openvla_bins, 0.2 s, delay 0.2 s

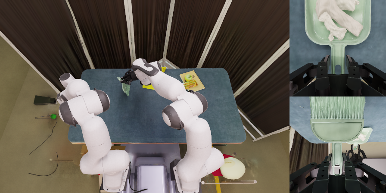R -170 -129 1243, -82 21 54, -7 88 -47, 20. L -508 30 1323, 2 48 88, 1 88 -48, 35. Camera 1247, -1 -47 -88

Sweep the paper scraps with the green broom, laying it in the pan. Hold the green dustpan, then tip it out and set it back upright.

128 128 128 128 128 128 0 130 126 123 128 118 134 0
